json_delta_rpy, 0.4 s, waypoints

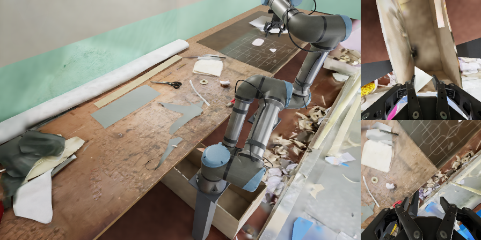R 246 -714 357, -1 0 -100, -70 -72 0, 87. L -40 -5 -269, 7 10 -99, -21 -97 -11, 50. Camera -257 819 962, 48 -54 -69, -75 -67 0

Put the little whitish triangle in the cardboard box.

{"right": {"position": {"x": 0.0, "y": 0.0, "z": -0.1}}, "left": {"position": {"x": -35.7, "y": 62.3, "z": -71.3}, "rotation": {"roll": 0.8, "pitch": -1.3, "yaw": -1.3}, "grip": 0.12}}
